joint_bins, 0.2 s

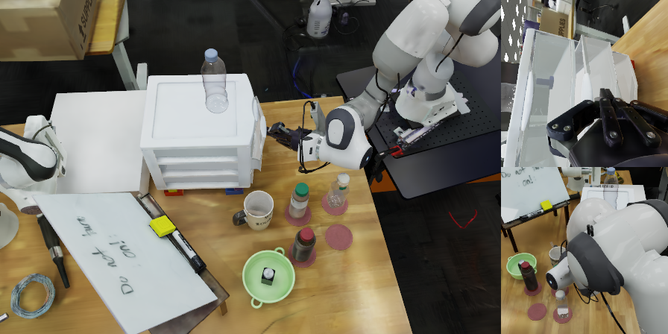R joints 33 25 -13 -130 -93 120 47, 589 3 180, 57 -75 -33, -39 11 -91, 1. Camera 888 728 1255, -16 -49 -86, -95 32 0

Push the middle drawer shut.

127 129 128 129 128 128 128 1
